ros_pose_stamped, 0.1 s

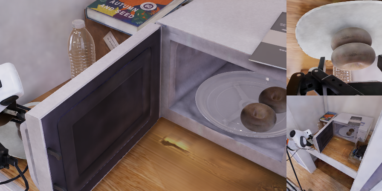R 593 309 51, 69 13 -71, -18 98 0, 88. Camera 117 -334 641, 66 48 -57, 59 -81 0
pose: {position: {x: 0.5933, y: 0.3088, z: 0.0510}, orientation: {x: -0.083, y: 0.921, z: 0.035, w: 0.378}}
gripper: {position: 0.0880}

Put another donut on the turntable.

pose: {position: {x: 0.6074, y: 0.3151, z: 0.0412}, orientation: {x: -0.083, y: 0.921, z: 0.034, w: 0.378}}
gripper: {position: 0.0877}
